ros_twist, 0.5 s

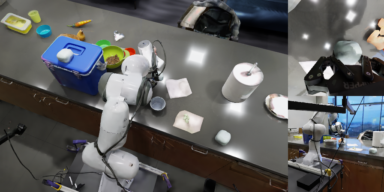R 686 -25 22, 12 -25 -96, 91 42 1, 66. Camera -138 -203 1141, 49 16 -86, 32 -95 0

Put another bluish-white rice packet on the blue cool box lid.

twist: {linear: {x: -0.005, y: 0.006, z: 0.115}, angular: {x: 0.00, y: 0.00, z: 0.00}}
gripper: {position: 0.026}
